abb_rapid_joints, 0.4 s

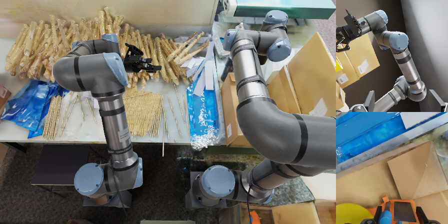R joints -96 -94 -95 -86 88 -70, 476 -445 265, -9 -3 -100, 90 -44 -7, 49. L joints -79 -130 -79 -191 43 146, 472 7 353, -36 -82 44, -22 53 82, 75. Camera -154 -41 1016, 50 -1 -87, 1 -100 2
T_ROB_R: MoveAbsJ [-96.0,-93.9,-94.8,-86.2,87.5,-70.3], vmax, fine, tool0;
T_ROB_R: g_MoveTo 49.1;
T_ROB_L: MoveAbsJ [-78.7,-130.3,-78.7,-191.3,42.6,146.4], vmax, fine, tool0;
T_ROB_L: g_MoveTo 74.6;

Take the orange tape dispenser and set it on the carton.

T_ROB_R: MoveAbsJ [-96.0,-93.9,-94.9,-86.2,87.5,-70.3], vmax, fine, tool0;
T_ROB_R: g_MoveTo 66.4;
T_ROB_L: g_MoveTo 75.3;
